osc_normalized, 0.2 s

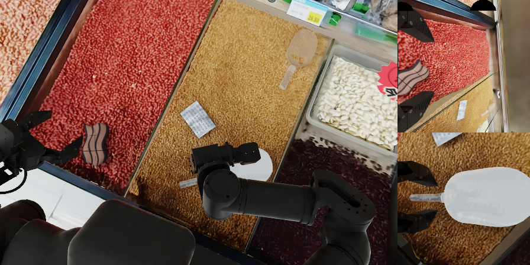R 275 -42 19, -6 8 -100, -82 -57 1, 57. L 272 345 130, 79 -22 -57, -28 -96 -2, 108. Camera 134 -78 1083, 24 9 -97, 36 -93 0

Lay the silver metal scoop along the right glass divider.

[0.007, 0.002, -0.036, 0.003, -0.004, 0.001, 0.01, 0.000, 0.000, 0.000, 0.000, 0.000, 0.000, -1.00]
